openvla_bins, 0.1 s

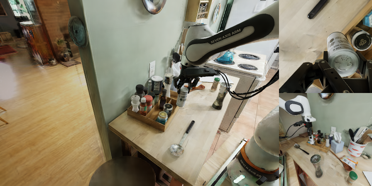R 249 -7 775, 0 82 57, -99 6 -9, 51. Camera 629, 0 -82 -57

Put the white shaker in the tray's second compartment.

120 127 128 129 118 121 33
